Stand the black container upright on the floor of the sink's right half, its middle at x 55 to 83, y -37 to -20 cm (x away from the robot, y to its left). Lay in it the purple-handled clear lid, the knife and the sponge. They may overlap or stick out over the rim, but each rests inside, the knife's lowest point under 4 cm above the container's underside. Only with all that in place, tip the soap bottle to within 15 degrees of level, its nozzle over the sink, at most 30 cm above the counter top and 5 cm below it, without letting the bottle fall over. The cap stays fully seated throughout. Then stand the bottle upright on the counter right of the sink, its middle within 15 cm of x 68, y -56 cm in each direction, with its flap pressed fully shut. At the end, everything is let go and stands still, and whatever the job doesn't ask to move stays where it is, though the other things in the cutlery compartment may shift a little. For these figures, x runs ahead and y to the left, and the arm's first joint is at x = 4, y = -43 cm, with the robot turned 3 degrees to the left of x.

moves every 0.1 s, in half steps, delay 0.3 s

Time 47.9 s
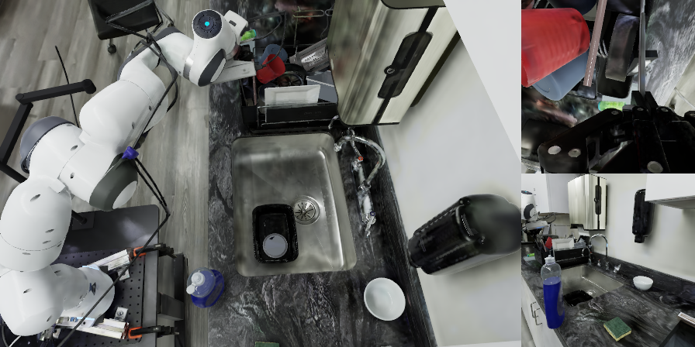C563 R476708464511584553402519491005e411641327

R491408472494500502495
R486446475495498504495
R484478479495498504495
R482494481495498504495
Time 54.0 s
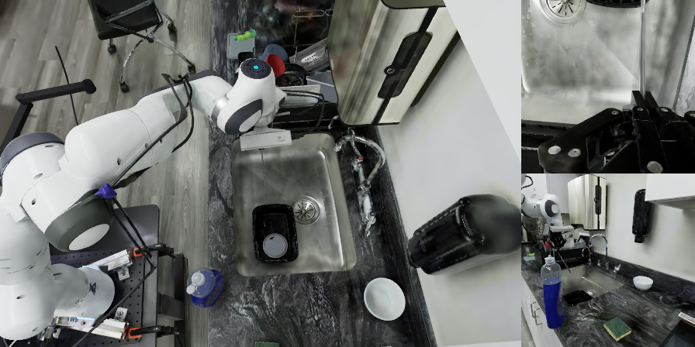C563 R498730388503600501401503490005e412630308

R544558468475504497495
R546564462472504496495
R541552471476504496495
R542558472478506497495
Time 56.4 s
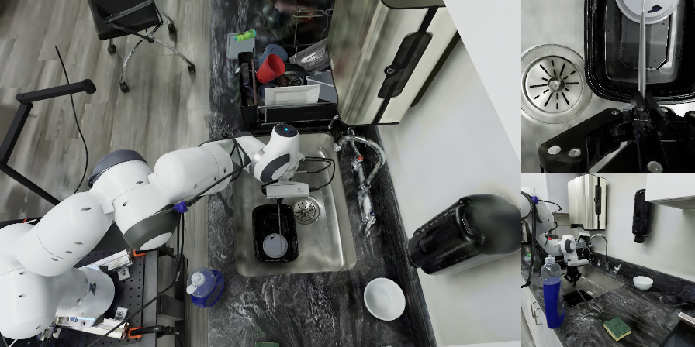C563 R513786363497597475400496494005e432661317

R526526510493500491495
R525528509493500491495
R525522509493500491495
R525516509491500489495
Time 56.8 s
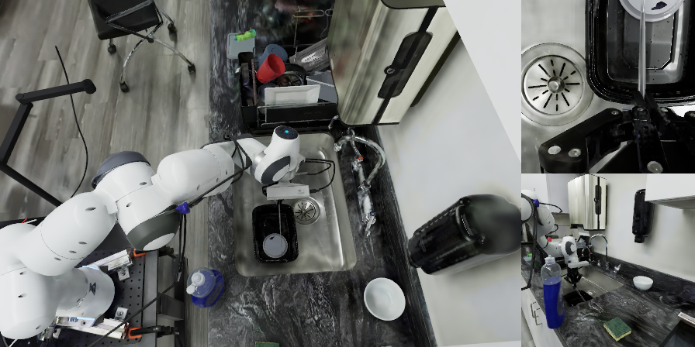C563 R514789363497597476400496494005e433663317

R526512510491500489495
R523510510493500491495
R523510510493500491495
R523510510493500491495
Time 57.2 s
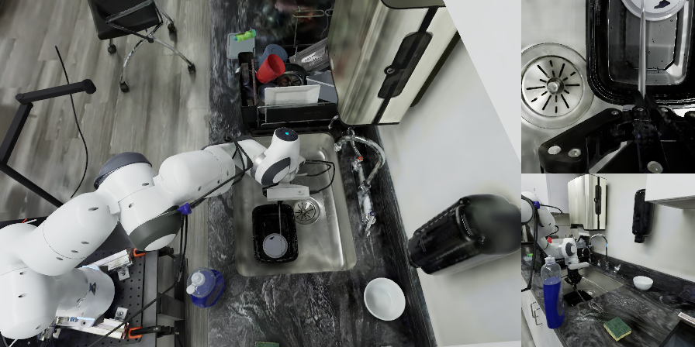C563 R514791363497597476400496494005e434665317

R520510510494500492495
R515506509495500494495
R509500505
R506496501
R502496496
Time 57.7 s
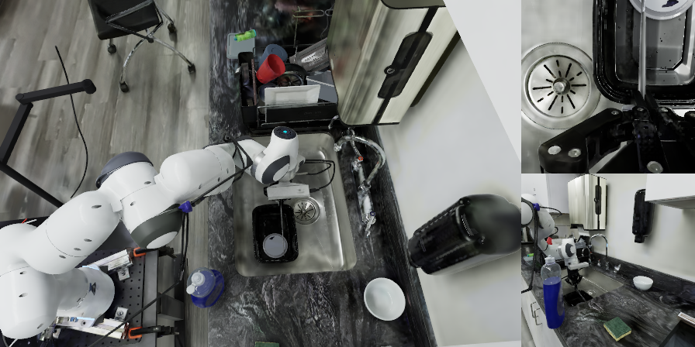C563 R516792364501596473400499494005e433667319

R499494493
R495496494
R494496495
R495496496
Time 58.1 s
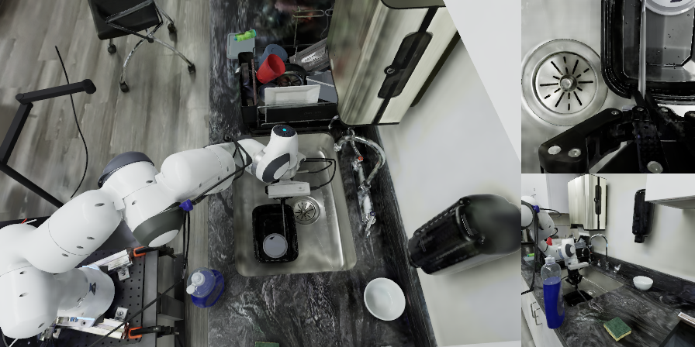C563 R518792365503596473400501494005e433668320

R496496498
R496496498
R497496500
R497496500
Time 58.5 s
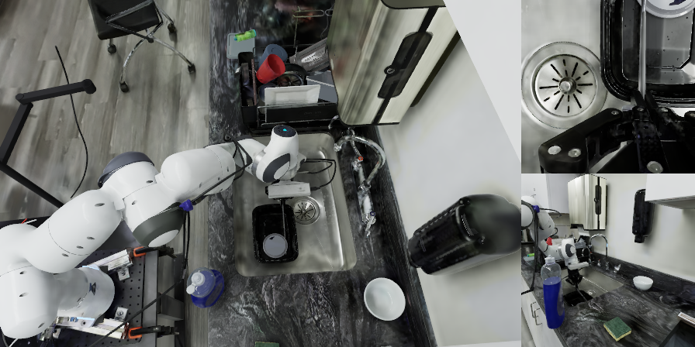C563 R518792365502596472400501494005e433668320

R497496500501500502525
R497496500501500502525
R497496500501500502524
R496498501501500502514
R496498501501500502505
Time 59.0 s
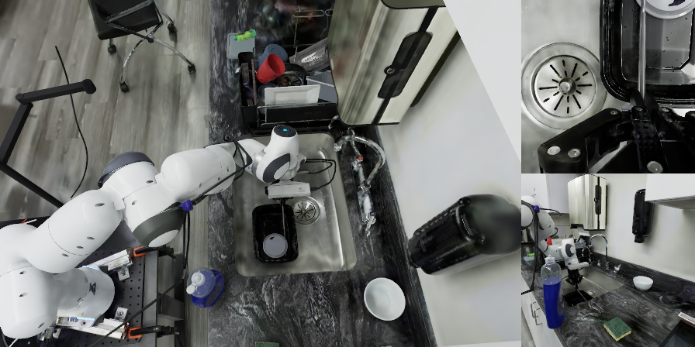C563 R517792364502596472400500494006e433668320

hold
hold
hold
hold
